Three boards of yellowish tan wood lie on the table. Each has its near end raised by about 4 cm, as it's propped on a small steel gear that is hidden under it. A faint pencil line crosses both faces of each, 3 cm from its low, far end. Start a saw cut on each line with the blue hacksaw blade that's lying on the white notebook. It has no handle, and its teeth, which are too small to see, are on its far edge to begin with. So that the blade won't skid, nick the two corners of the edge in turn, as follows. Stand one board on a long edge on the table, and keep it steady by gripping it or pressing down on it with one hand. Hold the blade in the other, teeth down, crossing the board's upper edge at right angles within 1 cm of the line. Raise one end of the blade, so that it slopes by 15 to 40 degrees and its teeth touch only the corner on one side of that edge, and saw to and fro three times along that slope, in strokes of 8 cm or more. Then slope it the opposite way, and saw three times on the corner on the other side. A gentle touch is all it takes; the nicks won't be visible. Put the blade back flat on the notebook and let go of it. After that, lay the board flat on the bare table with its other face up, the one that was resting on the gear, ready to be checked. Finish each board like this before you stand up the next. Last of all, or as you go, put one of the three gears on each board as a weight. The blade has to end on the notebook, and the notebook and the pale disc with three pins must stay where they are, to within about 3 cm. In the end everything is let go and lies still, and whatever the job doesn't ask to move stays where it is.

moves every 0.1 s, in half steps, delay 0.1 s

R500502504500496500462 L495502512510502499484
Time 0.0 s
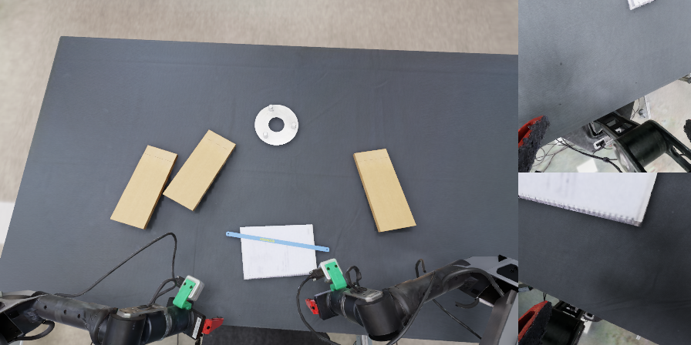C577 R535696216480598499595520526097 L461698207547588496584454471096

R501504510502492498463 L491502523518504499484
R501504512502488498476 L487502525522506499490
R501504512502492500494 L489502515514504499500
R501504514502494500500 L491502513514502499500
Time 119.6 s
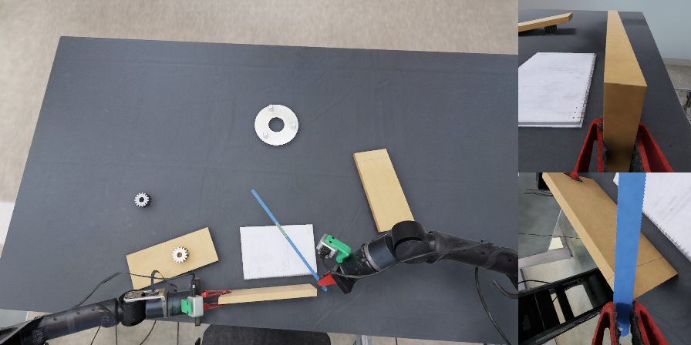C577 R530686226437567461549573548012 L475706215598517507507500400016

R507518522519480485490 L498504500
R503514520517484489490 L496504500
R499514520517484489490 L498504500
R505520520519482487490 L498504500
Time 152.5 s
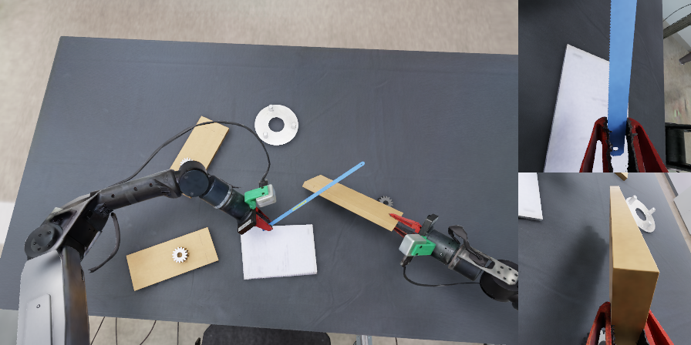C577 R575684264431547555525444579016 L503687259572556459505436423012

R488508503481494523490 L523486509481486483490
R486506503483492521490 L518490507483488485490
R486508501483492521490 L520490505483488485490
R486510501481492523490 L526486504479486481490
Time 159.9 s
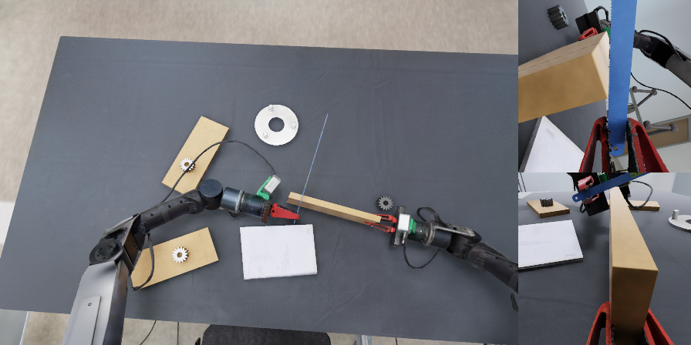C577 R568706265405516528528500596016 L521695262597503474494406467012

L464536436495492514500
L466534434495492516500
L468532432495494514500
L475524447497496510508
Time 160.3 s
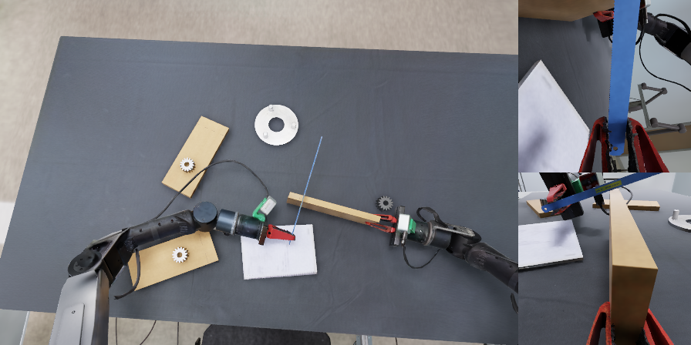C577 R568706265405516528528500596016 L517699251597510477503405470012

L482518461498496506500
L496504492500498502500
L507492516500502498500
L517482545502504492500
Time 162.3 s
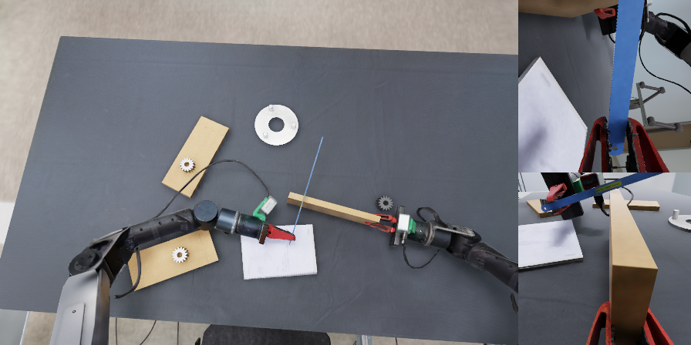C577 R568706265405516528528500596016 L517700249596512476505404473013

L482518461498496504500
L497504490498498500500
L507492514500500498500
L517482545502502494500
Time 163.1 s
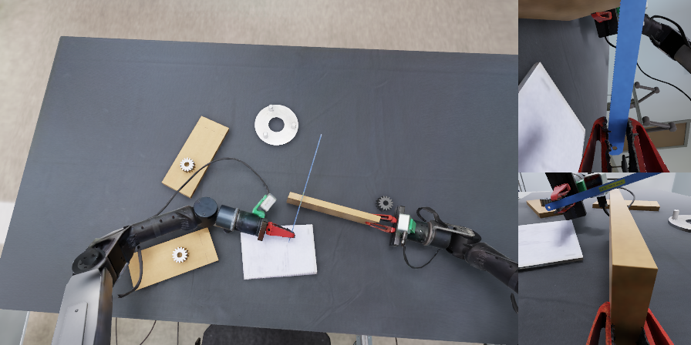C577 R568706265405516528528500596016 L518697257596504473497403474013

L530470570505504488500
L522478557504502494500
L513486543
L495502516500498502500
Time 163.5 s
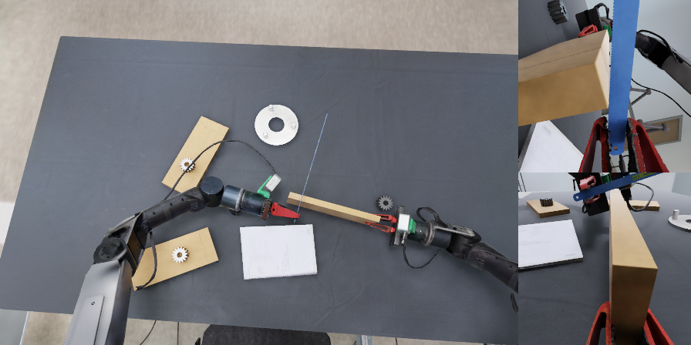C577 R568706265405516528528500596016 L521694267596500471492404473012

L484516497498496504500
L476528463497494510500
L471538444495492516500
L466538434493494516500
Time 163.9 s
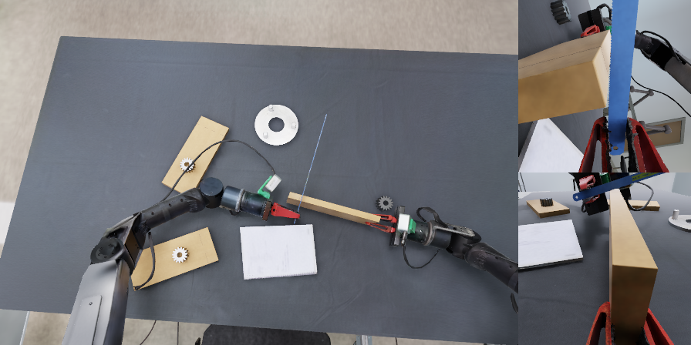C577 R568706265405516528528500596016 L521695262596504473497404473012

L462536436495492516500
L464536434495492516500
L464534434495492514500
L473526450497494510500
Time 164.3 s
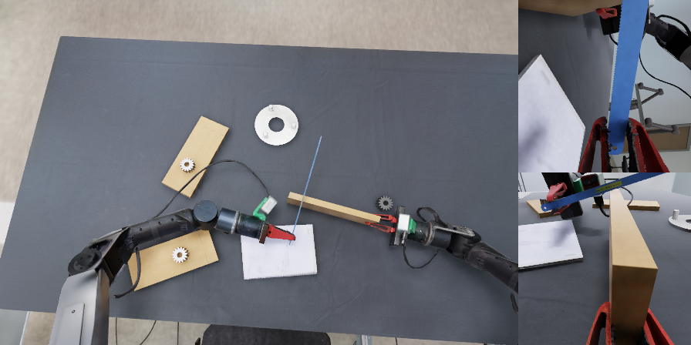C577 R568706265405516528528500596016 L517700249596512476506403476013

L482518461498496504500
L498504492500498500500
L507494514500500498500
L517484545500502494500
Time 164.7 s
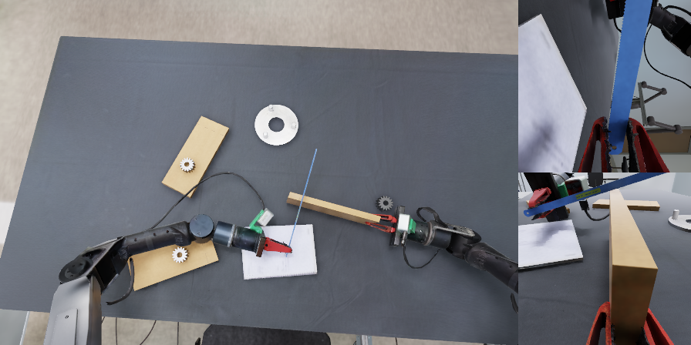C577 R568706265405516528528500596016 L515701244596513476507403477013

L522478567501504490500
L527474575505504488500
L531472574505504488500
L530470572503504488500
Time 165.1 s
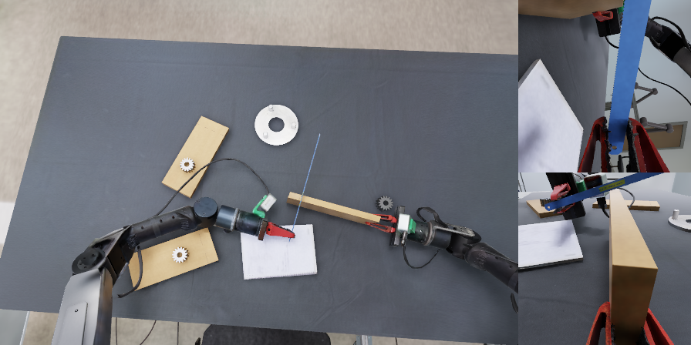C577 R568706265405516528528500596016 L518697257596505473498403477013

L530470570503504488500
L520478557504502494500
L513486545
L503496520
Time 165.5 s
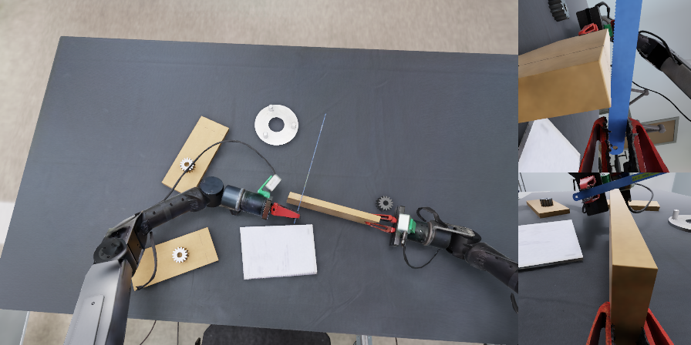C577 R568706265405516528528500596016 L521694267596500471493403476013

L498506504
L496494494498498502500
L494480492
L492472494490498503500
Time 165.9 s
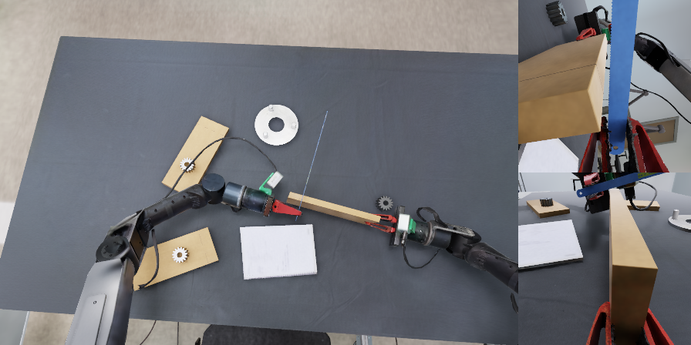C577 R568706265405516528528500596016 L523691266596499471492403477012

L486476503482498507500
L488478507475498512500
L493480508469498512500
L493480508465498512500
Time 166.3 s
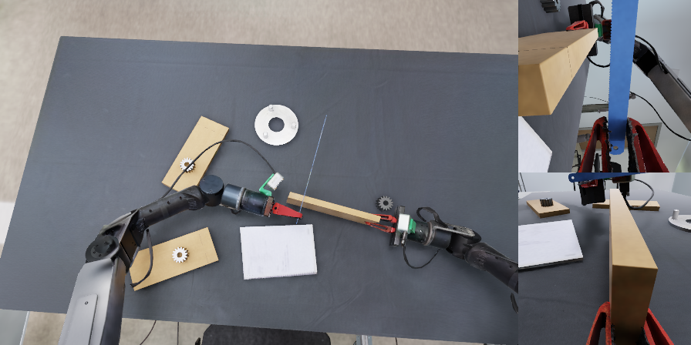C577 R568706265405516528528500596016 L522687265596499471497400493012

L494480508465498514500
L494480508465498514500
L495480510465498512500
L493480510465498512500
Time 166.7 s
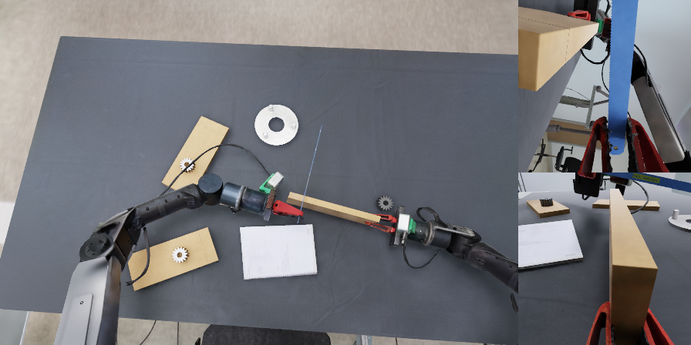C577 R568706265405516528528500596016 L522683265596499471506402521012

L494480508465498514500
L494486508483498509500
L494494508
L494502508
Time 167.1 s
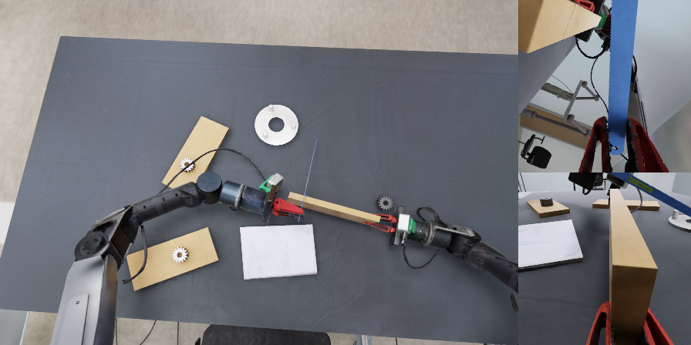C577 R568706265405516528528500596016 L522680265596500471512409540012

L494502508
L494502506
L496502506
hold
hold
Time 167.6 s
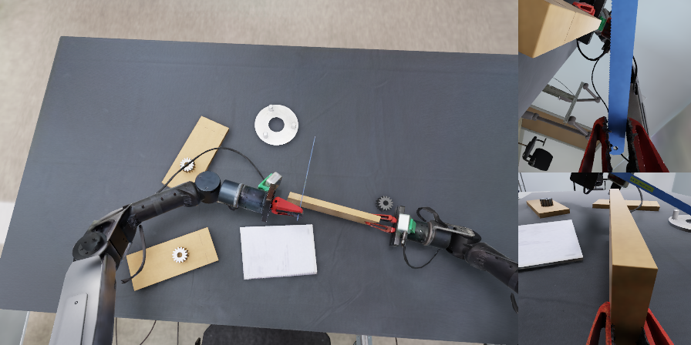C577 R568706265405516528528500596016 L521680266596501472512409539012

hold
L500510502
L498522502500496500500
L500528496
L499530486
L501524486
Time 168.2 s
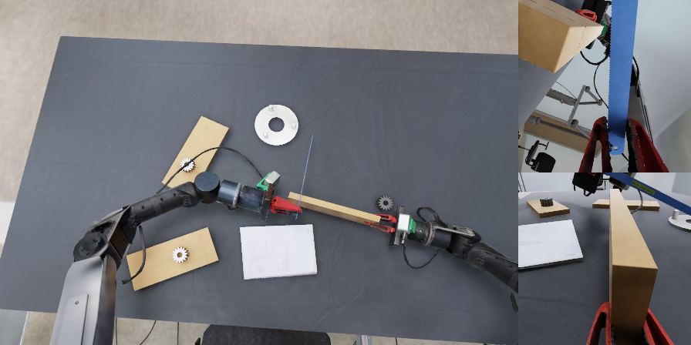C577 R568706265405516528528500596016 L520683267596501474512408538012

L501516490
L493510488
L487510485498500502500
L481498459
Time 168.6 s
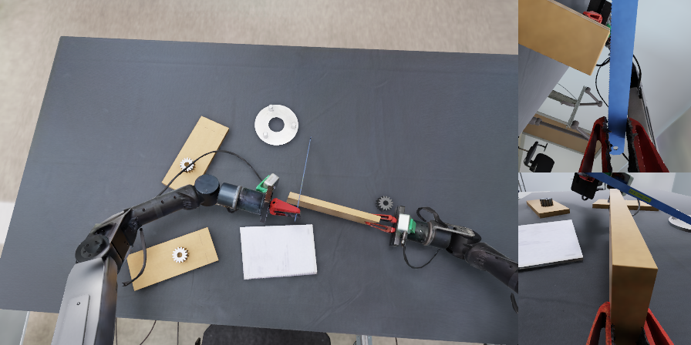C577 R568706265405516528528500596016 L520685266596502474512408538012

L476488437
L472482428494500500500
L470482430
L470482430
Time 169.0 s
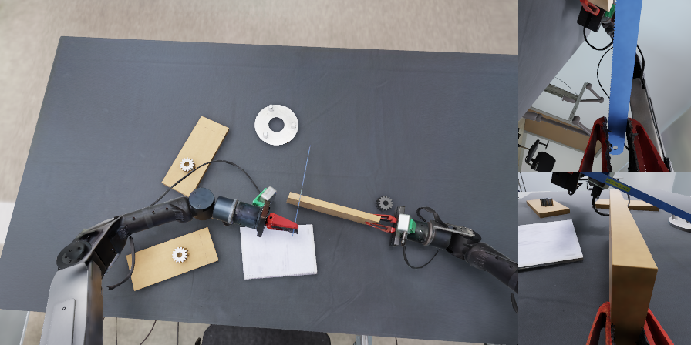C577 R568706265405516528528500596016 L517680254596502474512408538013

L472480428
L479482445
L487484459496502498500
L501492490
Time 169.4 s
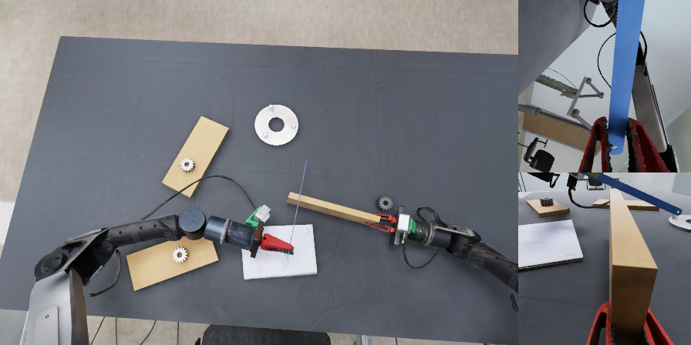C577 R568706265405516528528500596016 L514676244596502473512408538013

L513498511
L520510539
L527518554498504498500
L532522562
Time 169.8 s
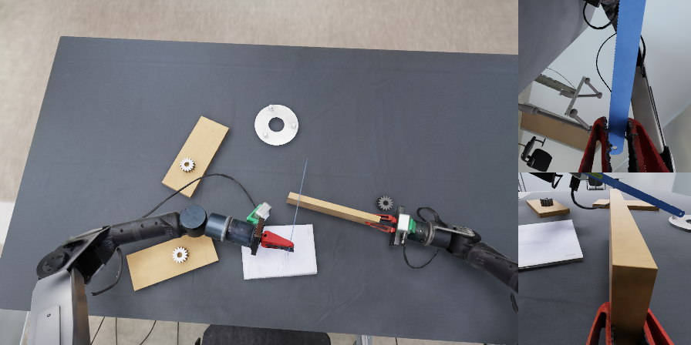C577 R568706265405516528528500596016 L515678248596501473512409540013

L534520562
L536520560
L536520558
L527520544
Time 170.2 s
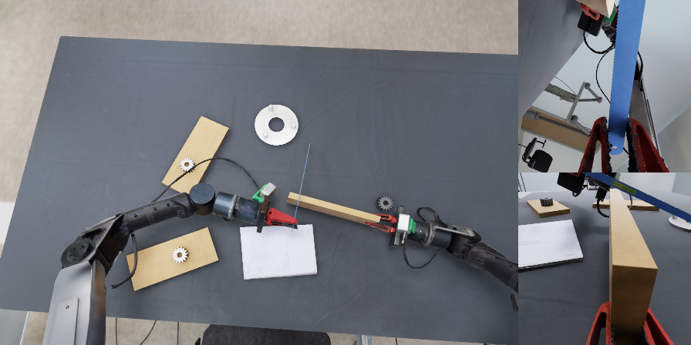C577 R568706265405516528528500596016 L518683261596501473512409540013

L516518531498500500500
L500512502
L487508481498498502500
L479494453
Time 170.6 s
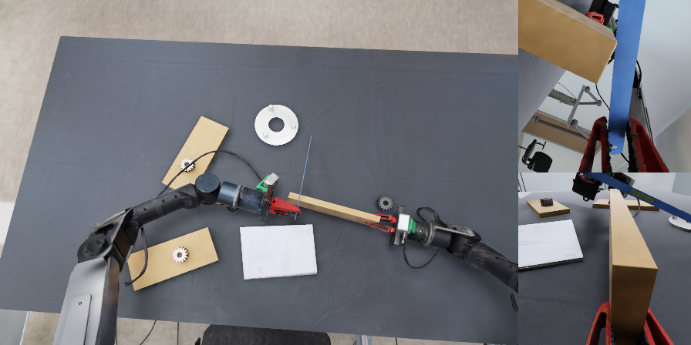C577 R568706265405516528528500596016 L520685266596502473512409539013

L474486437
L470482428494500500500
L470482430
L472482430
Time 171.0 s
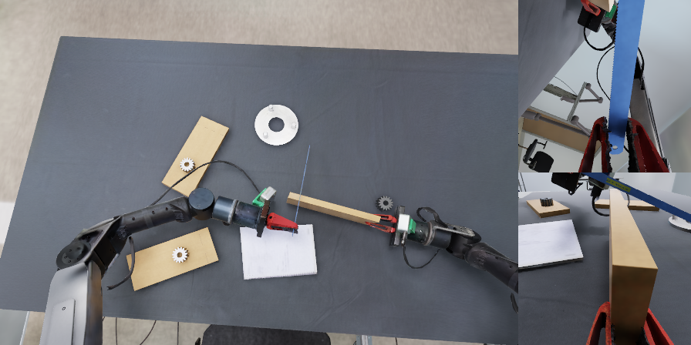C577 R568706265405516528528500596016 L517680254596502474513409539013

L474480429
L480482443
L487484457496502498500
L499492490
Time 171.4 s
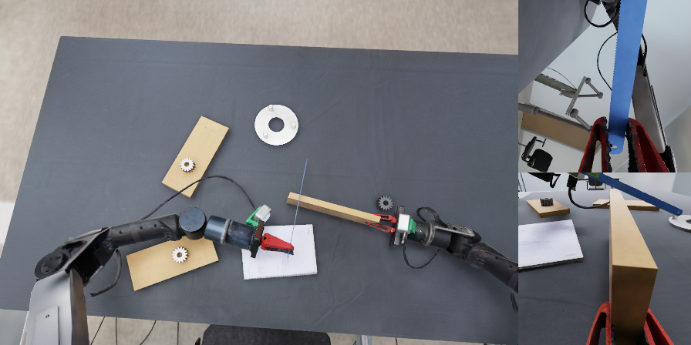C577 R568706265405516528528500596016 L514676244596502473513409540013

L511498511498502498500
L521512541
L529518556
L532520562
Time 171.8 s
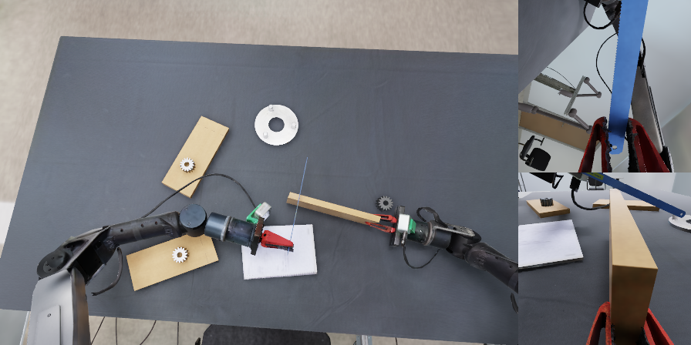C577 R568706265405516528528500596016 L515679250596501474512410541013

L534520558
L534522558
L534522560
L525520547
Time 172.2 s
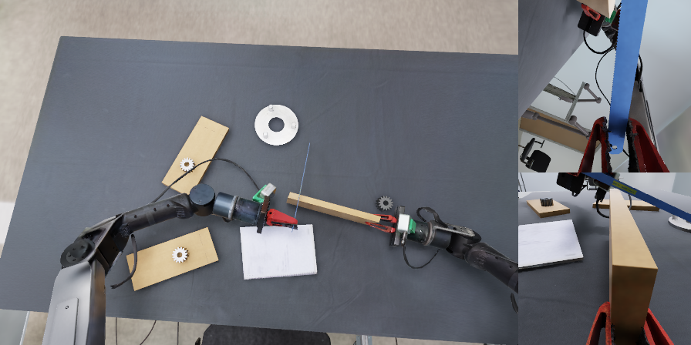C577 R568706265405516528528500596016 L518683261596501474513410541013

L518518531498502500500
L502510502496500500500
L489508481
L479494453496500502500
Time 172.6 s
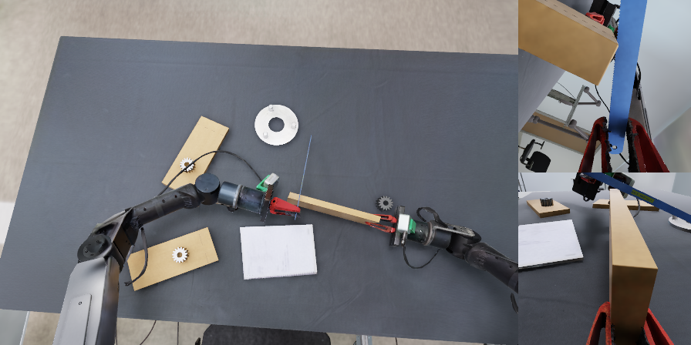C577 R568706265405516528528500596016 L520685266596501473512410541013

L474488437
L469482426
L470484428
L470482428
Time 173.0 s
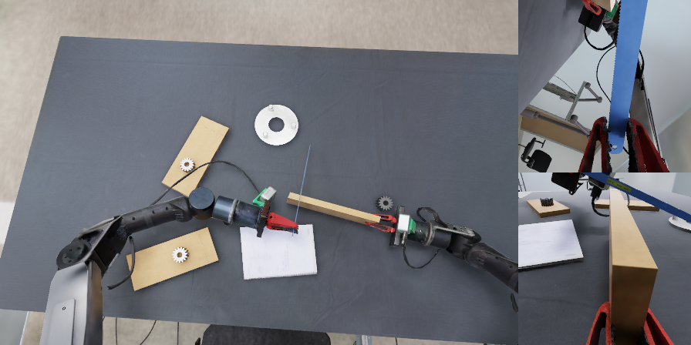C577 R568706265405516527528499596016 L517680254596502473513410541013

L472480430
L480482443
L487484459496500498500
L501492488
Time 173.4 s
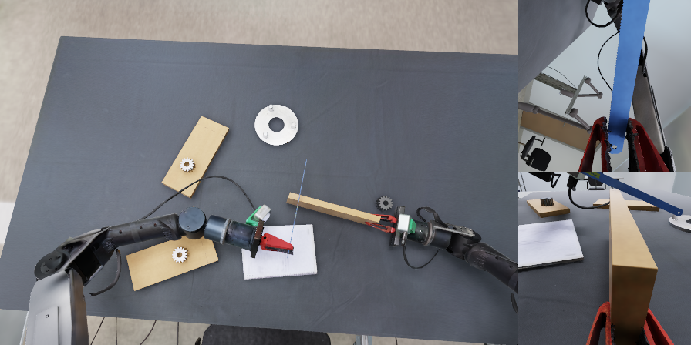C577 R568706265405516527528499596016 L514676244596502473513410541013

L511498511496502498500
L521510541
L527520556
L532522562
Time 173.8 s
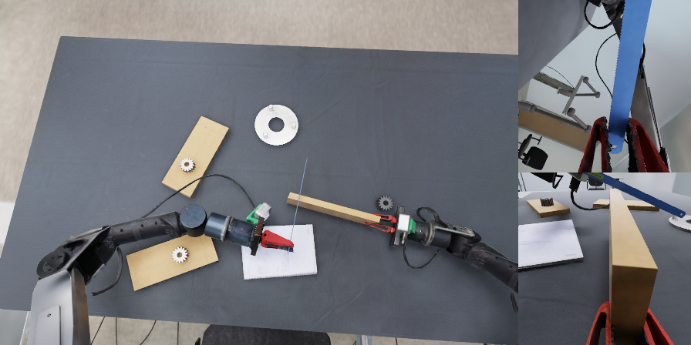C577 R568706265405516527528499596016 L515679250596502474513411543013

L534520558
L536520560
L534520558
L526510532
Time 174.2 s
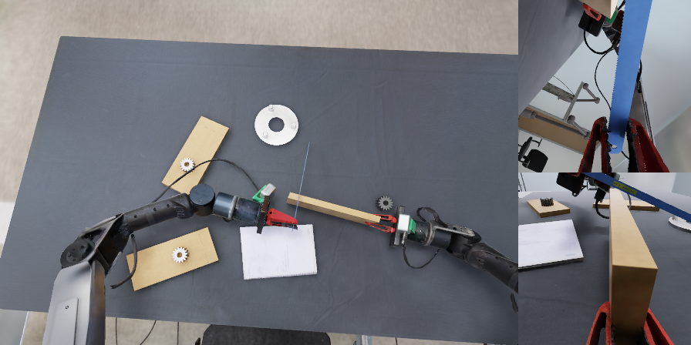C577 R568706265405516527528499596016 L519684263596502474513411543013

L519508519
L509514517
L503512510
L502504494498500502500
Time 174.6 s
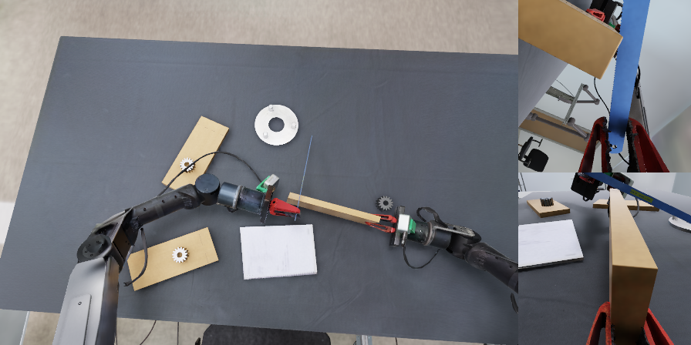C577 R568706265405516527528499596016 L520686267596501473513411543013

L504470498504500500500
L505440512512500495500
L501450516510500495500
L499474512
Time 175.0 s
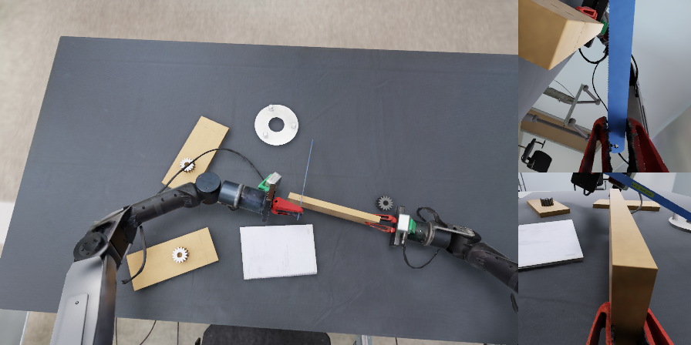C577 R568706265405516527528499596016 L521679268596501473512408538012

L498496504
hold
hold
L492504493512508501490
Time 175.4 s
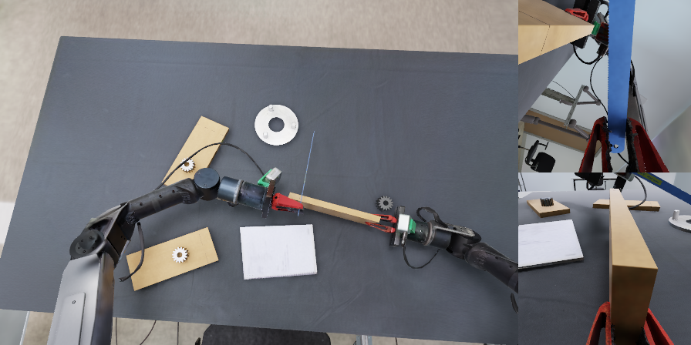C577 R568706265405516527528499596016 L521678268596501473512408537012

L483506491526518504490
L477508491535522508490
L478504497537520508490
L480502495536522506490
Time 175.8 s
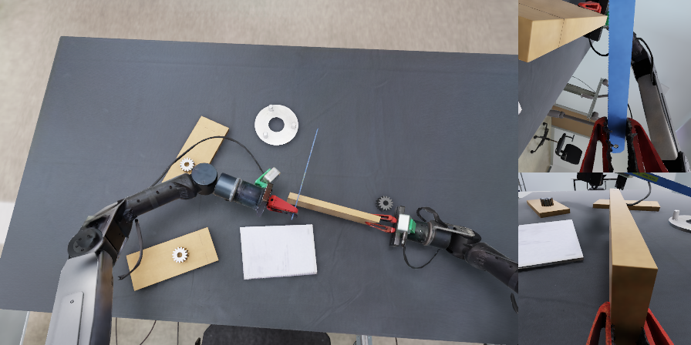C577 R568706265405516527528499596016 L517680266593510464518404520012

L478506495534522506490
L478506497534522506490
L478506493534522506490
L478508493534522506490
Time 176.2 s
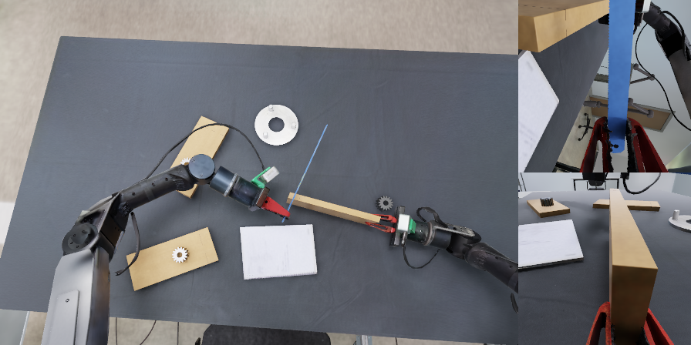C577 R568706265405516527528499596016 L512683265585526454524403490012

L476508493535522508490
L474508494535522508490
L472508494534522506490
L468512496535522508490
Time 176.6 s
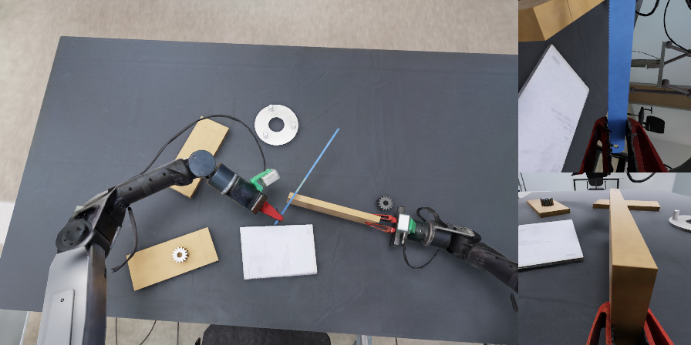C577 R568706265405516527528499596016 L507686263576541449524410464012

L468514494535522508490
L468516494535522510490
L466518494533522510490
L463518492533522512490
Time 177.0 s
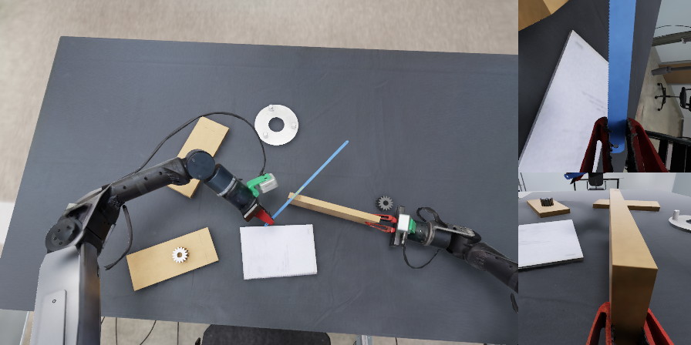C577 R568706265405516527528499596016 L501690261565557450522423440012

L463520492531522512490
L463520492531524512490
L464524494531524514490
L465524492529524516490
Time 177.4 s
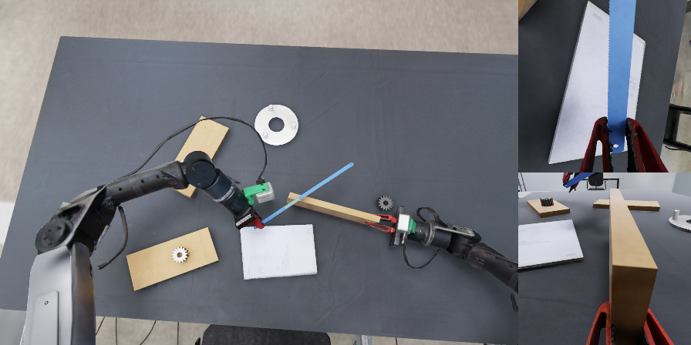C577 R568706265405516527528499596016 L494695260551573455517440422012

L465524492529522518490
L467526492529522518490
L467526492527524518490
L467528492527522518490
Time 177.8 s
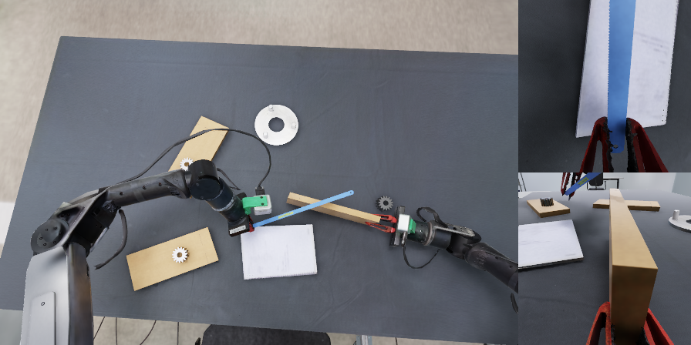C577 R568706265405516527528499596016 L489699259537586464510457410012

L469530490527522520490
L471530490525524520490
L473532488525524520490
L475532485525522520490
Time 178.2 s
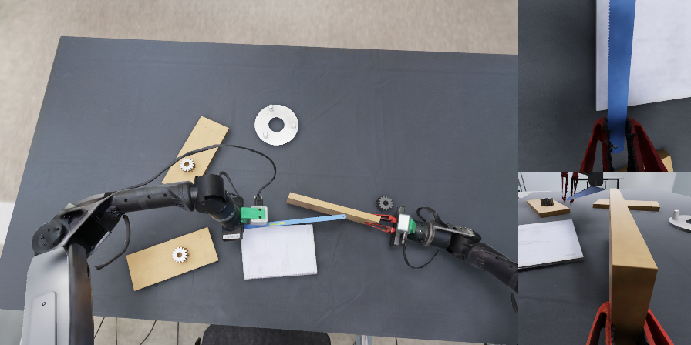C577 R568706265405516527528499596016 L480705260517597480499480402012

L481530481523522519490
L485530485521520517490
L489530487519518515490
L493532486513514511490
